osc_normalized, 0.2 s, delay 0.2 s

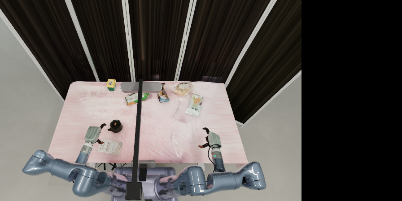R 332 -372 157, 42 70 -58, 90 -24 37, 106, tips -36 52 142, -43 149 139, -42 70 87, -53 73 70, -68 73 59. L 323 281 171, 39 -39 -83, 88 -11 46, 102, tips -3 59 142, 9 149 141, 20 71 92, 35 74 76, 51 71 68. Camera -116 -31 1247, 55 1 -83, 4 -100 2

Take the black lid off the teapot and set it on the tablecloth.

[0.000, 0.000, 0.000, 0.000, 0.000, 0.000, -1.00, 0.000, 0.000, 0.000, 0.000, 0.000, 0.000, 0.000, 0.000, 0.000, 0.000, 0.000, 0.000, 0.000, 0.000, 0.000, 0.065, 0.020, -0.033, 0.101, 0.024, -0.165, 0.33, -0.006, 0.078, -0.066, 0.004, -0.096, -0.002, 0.000, 0.000, 0.000, 0.000, 0.000, 0.000, 0.000, 0.000, 0.000]
